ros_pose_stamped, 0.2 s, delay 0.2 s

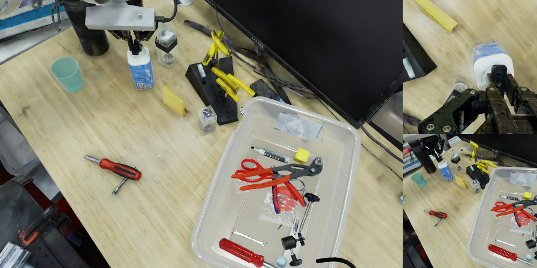R 612 240 168, 0 -1 -100, -64 76 0, 17. Camera 309 -282 813, 33 32 -89, 69 -72 0
pose: {position: {x: 0.6124, y: 0.2400, z: 0.1676}, orientation: {x: 0.343, y: -0.939, z: 0.002, w: 0.002}}
gripper: {position: 0.0171}

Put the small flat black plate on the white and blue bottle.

pose: {position: {x: 0.6143, y: 0.2418, z: 0.1676}, orientation: {x: 0.343, y: -0.939, z: 0.001, w: 0.002}}
gripper: {position: 0.0001}
